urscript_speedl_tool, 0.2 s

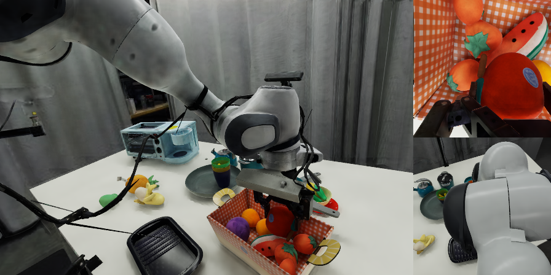R 137 402 430, 0 100 0, -75 0 66, 74. Camera 486, -5 32 95, 99 15 0

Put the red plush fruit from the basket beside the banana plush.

speedl(in_tool([0.000, 0.000, 0.000, 0.00, 0.00, 0.00]), a=5)
rq_move(155)
